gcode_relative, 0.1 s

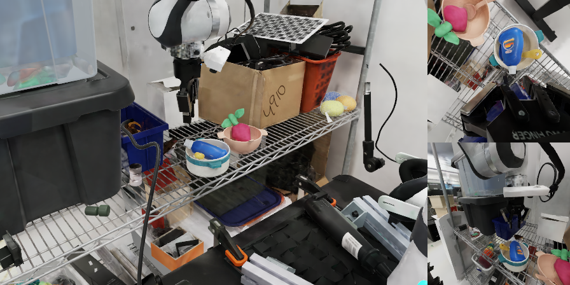R 676 -4 151, 0 0 -100, -70 71 0, 36. Camera -100 467 555, 72 -51 -47, -58 -81 0

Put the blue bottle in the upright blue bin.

G91 G1 X-0.3 Y1.4 Z-8.5 A0.0 B-0.1 C0.2 S36.4
